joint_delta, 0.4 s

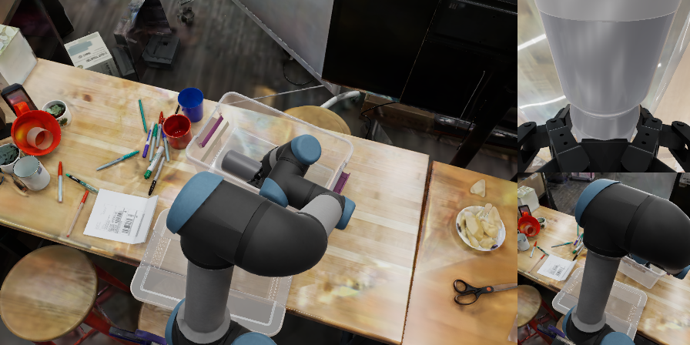R joints -193 -72 123 -141 -60 90, 524 139 51, 12 48 -87, -97 23 -1, 67. Camera -116 -39 1270, 46 12 -88, 26 -97 0

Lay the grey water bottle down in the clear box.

R499504503498502499514
